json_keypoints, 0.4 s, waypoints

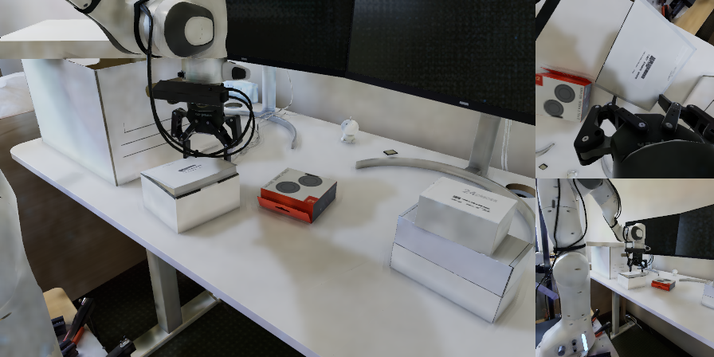R 438 158 77, -8 -4 -100, -49 87 1, 88. Camera -13 -528 472, 59 65 -48, 74 -67 0
{"arm": {"points": [448.6, 162.6, 196.4, 464.9, 110.8, 76.6, 412.1, 204.7, 77.3]}}

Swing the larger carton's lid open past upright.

{"arm": {"points": [442.1, 166.7, 193.0, 449.4, 103.0, 78.2, 404.6, 200.4, 71.6]}}
